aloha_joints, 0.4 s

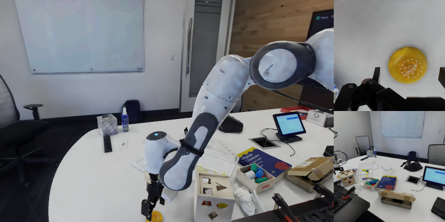R joints 43 58 6 -100 -14 157 19, 390 479 39, -2 0 -100, -64 77 1, 85. Camera -157 618 681, 89 -28 -35, -29 -96 3
[0.752, 1.020, 0.110, -1.744, -0.252, 2.735, 0.328, 0.97]

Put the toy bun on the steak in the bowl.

[0.778, 1.040, 0.092, -1.728, -0.253, 2.752, 0.360, 0.98]
